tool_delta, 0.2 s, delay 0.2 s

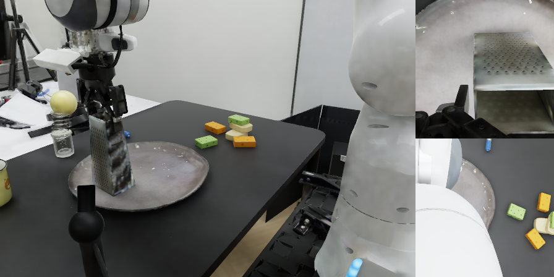R -231 273 688, 1 100 -2, -76 2 65, 88. Camera 427, 0 40 92, 100 -1 0

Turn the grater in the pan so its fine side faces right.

R498496500497498498457
